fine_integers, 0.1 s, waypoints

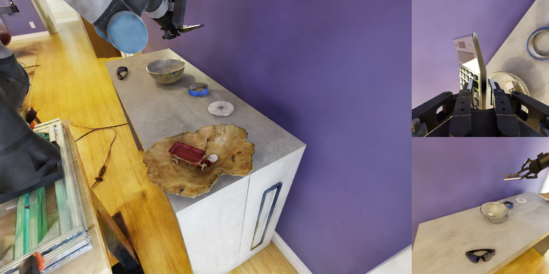R 558 221 272, 60 55 -57, -46 -35 -82, 20. Camera 212 -523 443, 38 65 -65, 84 -54 -5
55767,22120,27190,-20031,9461,-4373,2026

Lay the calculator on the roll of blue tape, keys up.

56216,22202,25568,-19998,9449,-4354,0
